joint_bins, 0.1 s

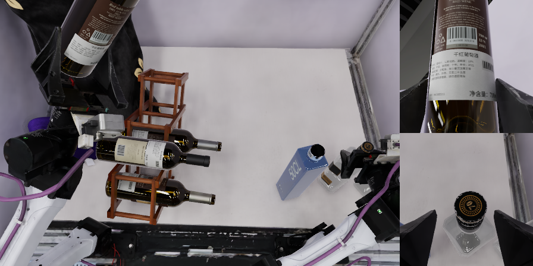R joints -60 33 41 -36 -59 -25, 207 -384 243, 97 4 -25, 5 -100 1, 72. L joints -23 50 61 35 12 61, 240 197 594, 54 -46 71, 33 -66 -68, 74. Camera -120 -7 981, 45 3 -89, 2 -100 -2

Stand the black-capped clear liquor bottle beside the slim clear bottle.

129 128 128 128 129 129 218 128 128 128 128 128 128 100
